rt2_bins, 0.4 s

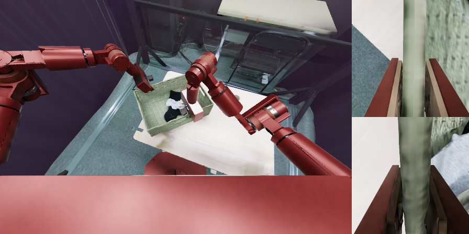R 369 -83 132, 2 -8 -100, 92 40 -1, 9. L 548 145 132, 15 -34 -93, -92 -40 0, 10. Base. Head 0 64. Camera 80 -2 701, 44 0 -90, 0 -100 0

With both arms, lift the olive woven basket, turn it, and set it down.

0 142 119 128 128 128 153 255 119 135 128 128 129 152 255 128 128 128 128 128
